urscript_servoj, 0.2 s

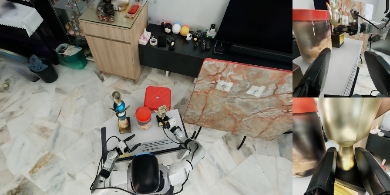R joints -47 -58 93 18 85 -46 7, 394 -122 462, 82 58 -6, 58 -82 -1, 26. L joints 14 47 -17 -20 -38 -11 -36, 240 63 470, 52 -85 3, -85 -52 -2, 56. Camera -111 0 1526, 54 -2 -84, -7 -100 -2
servoj([-0.8232, -1.0050, 1.6223, 0.3071, 1.4874, -0.7995, 0.1177]) # right
rq_move(168) # right
servoj([0.2362, 0.8217, -0.2993, -0.3415, -0.6657, -0.1997, -0.6361]) # left
rq_move(68) # left

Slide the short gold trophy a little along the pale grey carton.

servoj([-0.8423, -1.0057, 1.5915, 0.3425, 1.5226, -0.8036, 0.1707]) # right
rq_move(255) # right
rq_move(67) # left
